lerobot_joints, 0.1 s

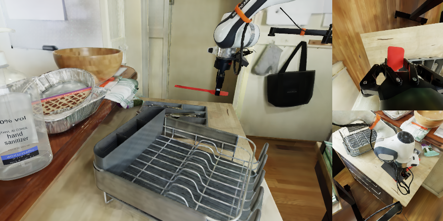R joints -29 28 -6 -110 8 140 -51, 519 -361 115, 4 1 -100, -17 99 1, 57. Camera 381 608 451, 35 -84 -43, -92 -40 3
{"j1.pos": -29.3, "j2.pos": 27.9, "j3.pos": -6.4, "j4.pos": -110.3, "j5.pos": 7.9, "j6.pos": 139.8, "j7.pos": -50.7, "grip.pos": 68}

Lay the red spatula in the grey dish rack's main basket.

{"j1.pos": -28.1, "j2.pos": 26.0, "j3.pos": -7.7, "j4.pos": -112.4, "j5.pos": 5.6, "j6.pos": 138.8, "j7.pos": -49.1, "grip.pos": 21}
